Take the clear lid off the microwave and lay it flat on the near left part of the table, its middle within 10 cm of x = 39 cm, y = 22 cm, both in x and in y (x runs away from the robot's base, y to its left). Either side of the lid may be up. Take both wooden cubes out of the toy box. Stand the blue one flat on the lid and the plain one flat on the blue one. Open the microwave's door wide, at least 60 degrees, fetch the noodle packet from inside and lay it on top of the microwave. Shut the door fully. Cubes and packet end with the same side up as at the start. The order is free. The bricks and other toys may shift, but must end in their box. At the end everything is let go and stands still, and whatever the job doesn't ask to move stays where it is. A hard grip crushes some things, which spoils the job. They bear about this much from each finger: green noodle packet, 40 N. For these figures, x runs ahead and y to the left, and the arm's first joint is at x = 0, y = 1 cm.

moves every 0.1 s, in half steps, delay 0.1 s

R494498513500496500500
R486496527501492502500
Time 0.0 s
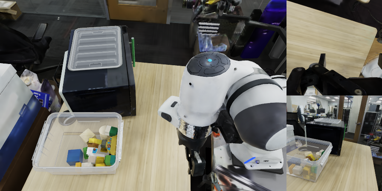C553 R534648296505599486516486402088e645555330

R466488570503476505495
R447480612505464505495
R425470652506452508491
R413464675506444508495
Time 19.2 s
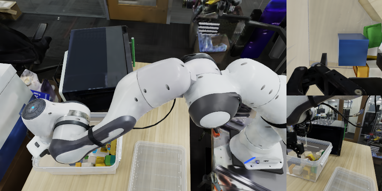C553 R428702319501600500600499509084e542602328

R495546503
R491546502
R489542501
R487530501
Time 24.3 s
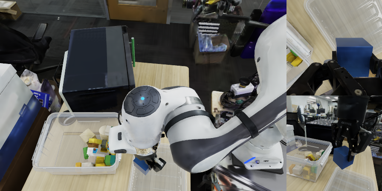C553 R504664299502600501577499437053e609550326

R581618499499508504490
R561632504498506501490
R546638506
R529626506
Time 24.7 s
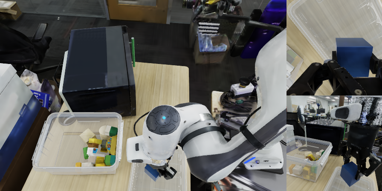C553 R512681298500600501576500435053e608551326

R521614506
R519594505
R517576507
R516556509
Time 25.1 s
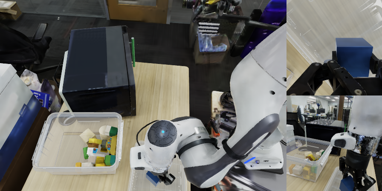C553 R514699298501600499575499434053e595554324

R518540511
R515528512
R515522512
R515520512
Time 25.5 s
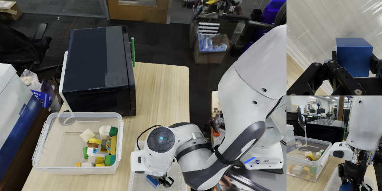C553 R514705297501600499575499434053e589555323

R515520514
R515514514
R515506514
R515500514
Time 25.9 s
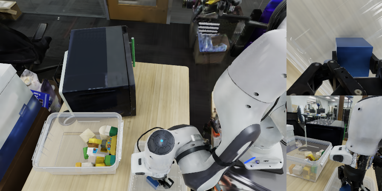C553 R514708297501600499575499434053e587557322

R515500514
R515500514
R515500514
R515500514
R515500514
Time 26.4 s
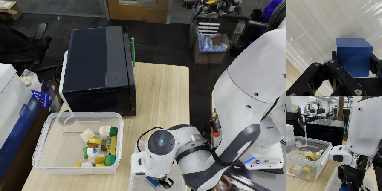C553 R514708297501600499575499434053e587557322

R515500512
R515500512
R515500512
R507500506502500499524
R501500498502500499524
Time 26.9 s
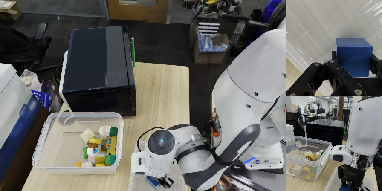C553 R514708298500600499574499433053e587557322

R501478498502500499524
R501454498501500498517
R501428498501500498508
R504404499
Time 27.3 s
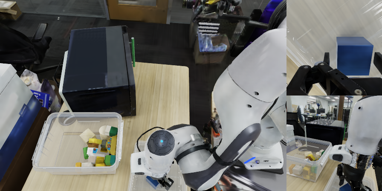C553 R513707298500600500574500433077e588556323

R507382498500512500500
R511368497501522502500
R509352498501536504500
R506342502501544504500
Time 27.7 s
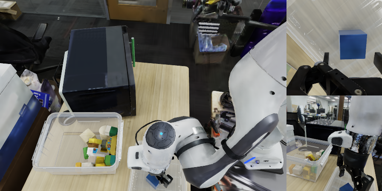C553 R511693298499600502570502428077e598553324

R490354508501548504500
R475370514501548504500
R452398522501552504500
R432418529503556503500
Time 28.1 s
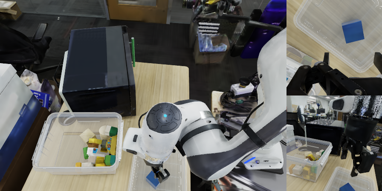C553 R507672300495600503550506414077e610550326

R391442543505564504500
R355458554505570504500
R331482557503568503500
R319500556504566501500
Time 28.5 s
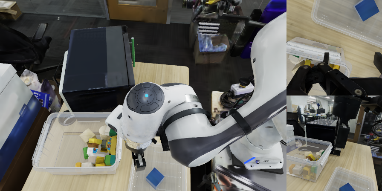C553 R491662308490599508518510402077e605551326

R324510551502560499500
R332510545502556499500
R350508540502550499500
R364506535502546499500
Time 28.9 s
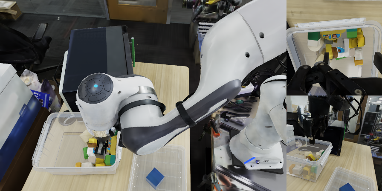C553 R466662318490599512487511402077e585557327

R386508531502542501500
R402512525502540501500
R419518522502536499500
R431522518502532499500
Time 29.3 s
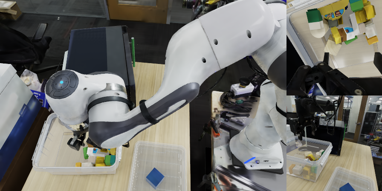C553 R450665325490598515464511407077e570565328

R442546522504534499500
R449568526504536501500
R465582523504536501500
R474586520504532501500
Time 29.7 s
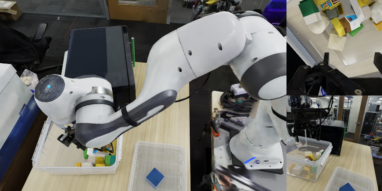C553 R442673331492598518447512416077e562572328

R480572513503528503500
R483558510503524503500
R483552508503514503500
R485552510501506502500
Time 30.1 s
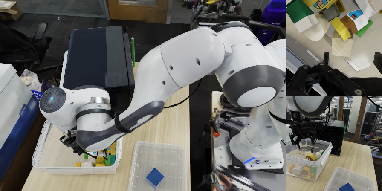C553 R440686335495598521435512425077e556579328

R486554513
R488556513
R489544509
R490532506
